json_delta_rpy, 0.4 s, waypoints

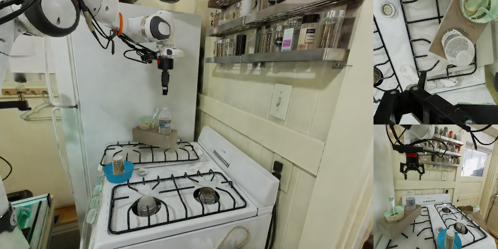R 590 320 346, 0 0 -100, 41 91 0, 87. Camera 254 -528 482, 46 84 -30, 88 -46 5

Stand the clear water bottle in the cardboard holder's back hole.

{"arm": {"position": {"x": -9.2, "y": -8.9, "z": 2.3}, "rotation": {"roll": 0.0, "pitch": 0.2, "yaw": 1.1}}}
